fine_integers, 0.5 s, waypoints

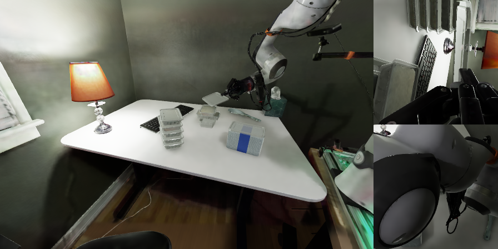R 520 -258 210, 68 65 -33, 25 22 94, 2. Camera 323 506 414, 43 -78 -45, -87 -48 0
51953,-25803,21024,8958,20652,14680,172

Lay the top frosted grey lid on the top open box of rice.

57550,-27690,23410,11924,19359,12151,43
